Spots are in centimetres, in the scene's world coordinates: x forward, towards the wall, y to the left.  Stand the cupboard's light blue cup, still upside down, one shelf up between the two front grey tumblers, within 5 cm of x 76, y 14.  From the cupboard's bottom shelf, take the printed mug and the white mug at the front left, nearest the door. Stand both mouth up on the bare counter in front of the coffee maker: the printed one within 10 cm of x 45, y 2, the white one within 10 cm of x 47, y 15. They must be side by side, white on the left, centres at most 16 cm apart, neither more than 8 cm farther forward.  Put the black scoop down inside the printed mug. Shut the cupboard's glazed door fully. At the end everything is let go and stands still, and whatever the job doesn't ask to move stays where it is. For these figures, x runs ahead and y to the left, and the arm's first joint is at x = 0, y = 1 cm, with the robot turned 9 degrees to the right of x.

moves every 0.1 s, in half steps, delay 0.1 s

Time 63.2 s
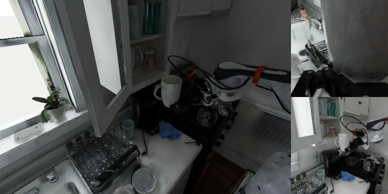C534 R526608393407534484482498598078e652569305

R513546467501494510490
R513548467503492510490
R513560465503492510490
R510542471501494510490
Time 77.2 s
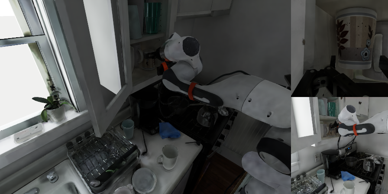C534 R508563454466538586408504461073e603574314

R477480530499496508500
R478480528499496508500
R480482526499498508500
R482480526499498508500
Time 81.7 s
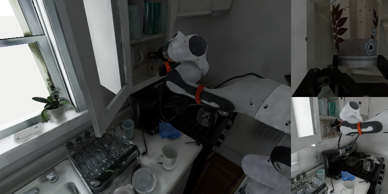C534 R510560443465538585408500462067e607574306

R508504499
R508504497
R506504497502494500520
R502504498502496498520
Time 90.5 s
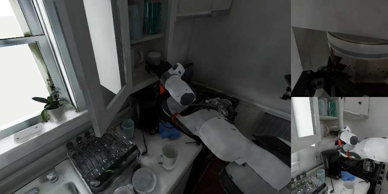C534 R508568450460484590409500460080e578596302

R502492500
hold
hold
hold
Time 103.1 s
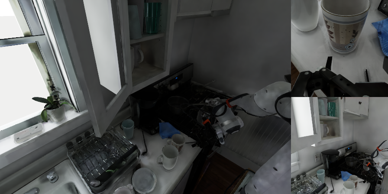C534 R577697408418557494494501600074e638567337

R561474507504502449469
R558478501503504448480
R556484497503504448489
R538490493501504464500
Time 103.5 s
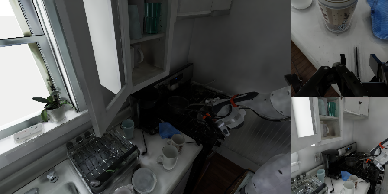C534 R586694411438578497495500600043e644566325

R533496491499504466500
R533502491497504466500
R533508491497502468500
R527508492497500470500
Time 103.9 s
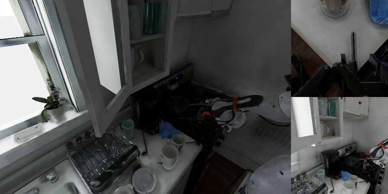C534 R592692412453588500497499600043e644566317

R523510492498500472500
R523512490496500472500
R521514490496498474500
R515514491494498482500
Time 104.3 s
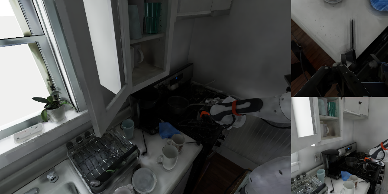C534 R595692412466594501498498600043e643566315

R513514493494498482500
R514514495494498480500
R509512493495498484500
R501510494493498491500
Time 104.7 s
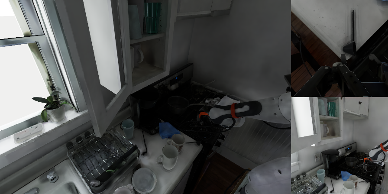C534 R598692412474597502498498600043e641566314

R499510494494498497500
R499510494494498499500
R499510494494498499500
R497510492494496499500
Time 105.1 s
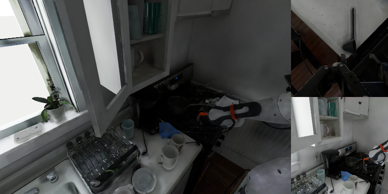C534 R598692412475597502498498600043e641566314

R497510492494496499500
R497510492494498499500
R500508496494498499500
R500504498
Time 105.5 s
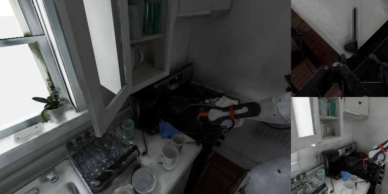C534 R598693411476597500497499600043e640566314

R498502502
hold
hold
hold
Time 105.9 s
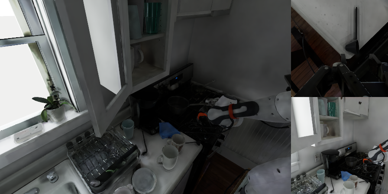C534 R598694412476597499497501600043e640566316

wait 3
R500506498
R498514498
R492532499
R488548501500498502500
R484558503
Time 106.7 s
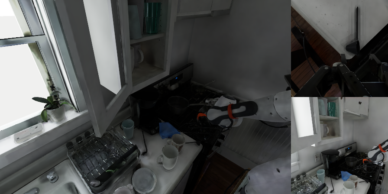C534 R598696411477597498497502600043e639566318

R480562504
R478556502
R478548500
R480540500
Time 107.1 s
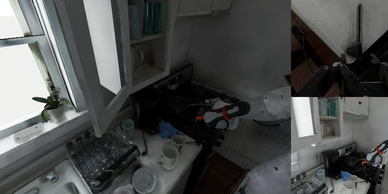C534 R596704412477597496496503600043e636565325

R482534502504498504500
R484532501504498504500
R484530501504500504500
R486526501504500504500
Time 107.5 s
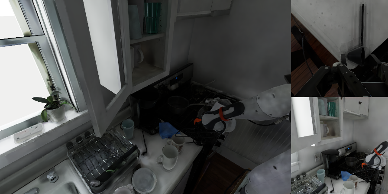C534 R595708411477597496495503600043e635566330

R486522501
R488514503506500503500
R490508503506502503500
R490504503506502503500
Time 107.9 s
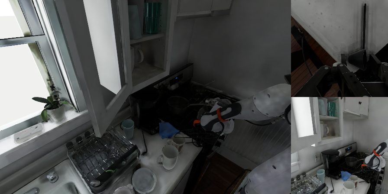C534 R595710411477597496495503600043e634566332

R492504503
R492504501
R494504499
R500504496502500500460
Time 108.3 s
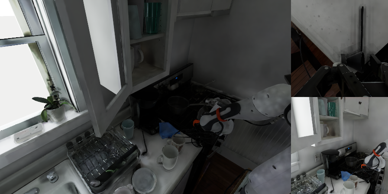C534 R593710412476597498495501600043e634566333

R502502498500500500460
R504500500500500500460
R504498500500500500469
R504492500500500500469
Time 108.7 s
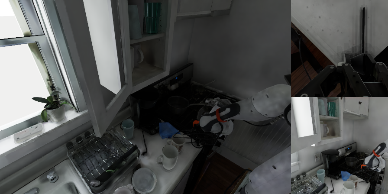C534 R593711412476597499495500600030e633566333

R502484500500500500469
R502468500
R502454498
R502448498
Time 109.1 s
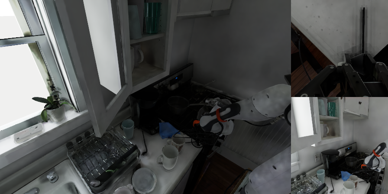C534 R593710412476597499495500600030e634566331

R504448496
R506460495
R508472495
R512482495496504496490
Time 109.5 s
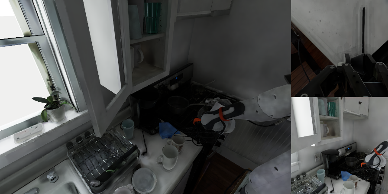C534 R592705412474597500494498600030e636566328

R511486493496504496490
R512488495496504496490
R510488497
R506490499
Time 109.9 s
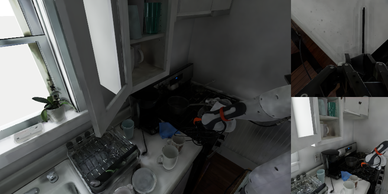C534 R593704412475597499495500600030e636565326

R502494500
hold
hold
hold
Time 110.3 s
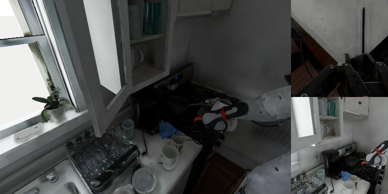C534 R594703412476597499496500600030e637565325

hold
hold
hold
hold
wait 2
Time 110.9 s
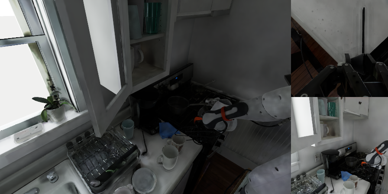C534 R593703411476597499496500600030e636565325

hold
R489490509500496496490
R477476518501492492490
R453444536502486482490
R432418550504480476490
R414394554503478468490
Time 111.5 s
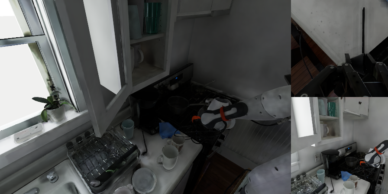C534 R589698414483599499489499599030e635565324

R408384552505476461490
R409384540502478456490
R412390530502482452490
R419404513502486450490
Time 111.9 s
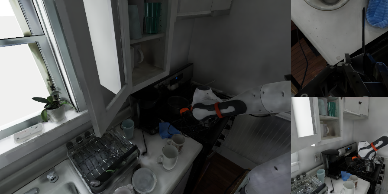C534 R577679419506600501477500597030e632566325

R422414503499490448490
R427428486499494448490
R430438478499498448490
R435452468501502448490
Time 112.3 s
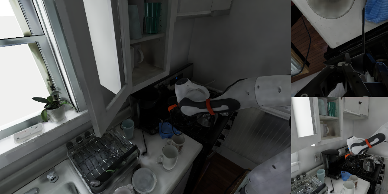C534 R569666416534594504475505597030e626567331

R440462461501506448490
R446478455504508449490
R450490452506510451490
R456506452510512453490
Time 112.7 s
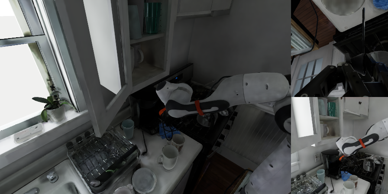C534 R565659409559581506481506598030e618570340

R459516449514514453490
R464538459513512461490
R467554467511510467490
R470576483506506479490
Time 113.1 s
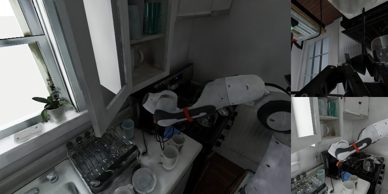C534 R562661402575565508489500599030e610575349

R475588492501504488490
R480570498497502494490
R482566502e463524513
R480560504e466520505
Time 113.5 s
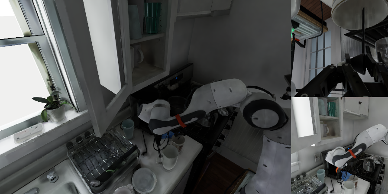C534 R561672401579560507492499600030e604579354

R478556502
R478554496494496503490
R479550494494496503490
R481544494494498503490
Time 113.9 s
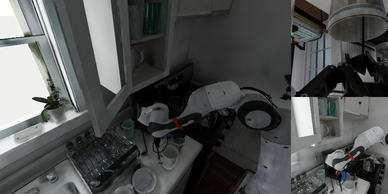C534 R560677402580560508492499600030e601581355

R484540495496498502490e477510490
R484538497e477508486
R483536493496496504490
R483534487492496505490
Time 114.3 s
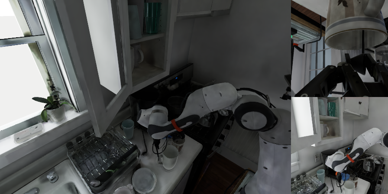C534 R560681403580559509492497600030e599582355

R485532485492498505490
R489532487492498505490
R491528487492498505490
R491526487492498503490e487502487
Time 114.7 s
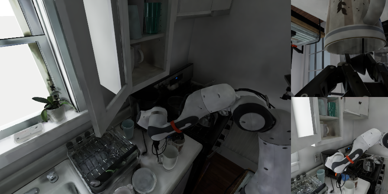C534 R559683403580560509491497600030e598583355

R491522485492498503490e487502485
R491520485492498503490
R488520483490498505490
R489518485490498505490
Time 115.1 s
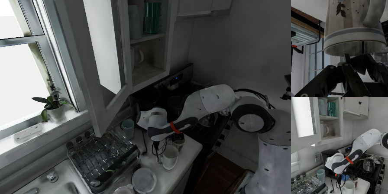C534 R559684403580560509492496600030e597583354

R493516489490498503514
R497510492494496501510
R500506496496498500510
hold
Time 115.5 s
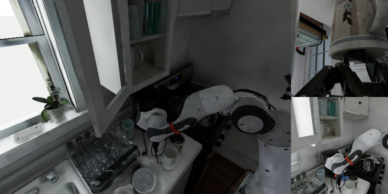C534 R558685401579561508491500600041e596583354

hold
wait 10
R488490499
R478482498
R461464491500494502500
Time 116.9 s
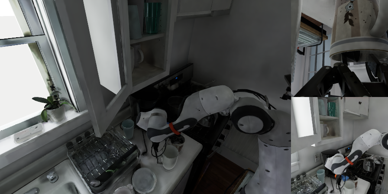C534 R558685401579561507490500600041e596583353

R446448485502488502500
R449440472502474504500
R457434464504462504500e521464440
R468432461508452505500e540452426
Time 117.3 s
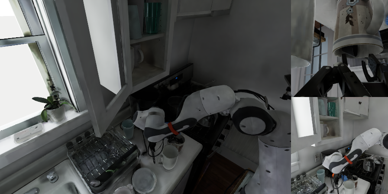C534 R550680398575564513483500598041e597582350

R474434460511446507500
R478440460511442509500
R479444462511442511500
R474448460509442511460
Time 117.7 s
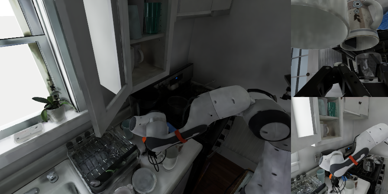C534 R543672391566568533459495591041e602576340

R468452459509440511460
R460454455509440509462
R454456452511440509472
R446458451511442511482
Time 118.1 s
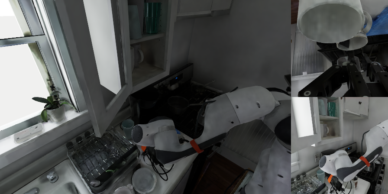C534 R535666383549571551436490576008e610571332

R441458449509442511492
R459466465509456507500
R455468468509458507500
R447470466509458507500
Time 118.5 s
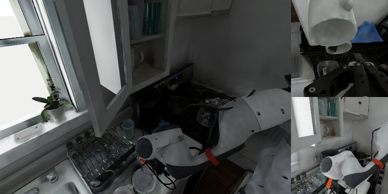C534 R527662375532572562421484559000e616569327

R451474470508462505500
R445472463509462507500
R438470457509460507500
R440470461507462507500
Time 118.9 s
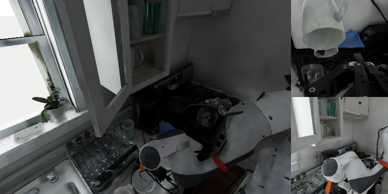C534 R518660369517572567412480544000e619568324

R436470457507462509500
R432470456507462509500
R432470456509462509500
R428470454509462509500
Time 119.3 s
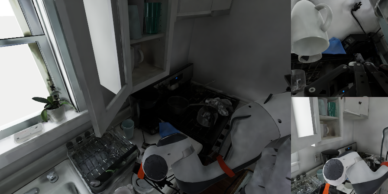C534 R507656361501572569407475528000e620567323

R423470450507462511500
R419468451507464511500
R443474465507474507500
R439472465507474507500
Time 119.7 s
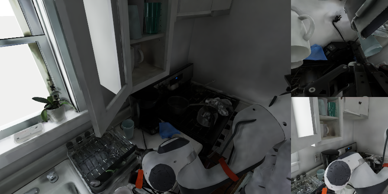C534 R497654354485571568406469512000e620567322

R428470462505472510500
R416468453505470512500
R431474464505476510500
R426476460505476510500
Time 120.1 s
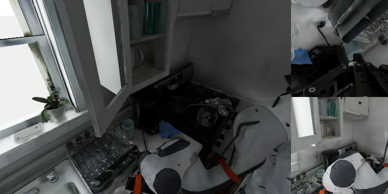C534 R489650348472570566407463500000e620568322

R420478457503476510500
R409474450503474512500
R422480461503478510500
R420478459501480510500
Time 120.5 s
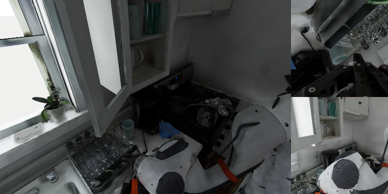C534 R479646342461568563410458490000e618568322

R416474457501478512500
R407468452501476514500
R422476461501482510500
R422472459499484512500
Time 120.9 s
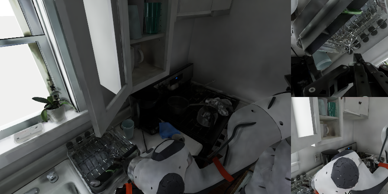C534 R470642336451565558414452481000e615569323

R418468457499484514500
R409460452497482516500
R424468460499486514500
R414454453496486518500
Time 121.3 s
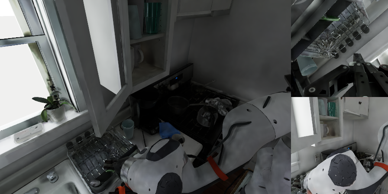C534 R461637330442563552419446475000e611570324

R401436444492484525500
R394408437489488533500
R394392437485492537500
R411376446481500540500
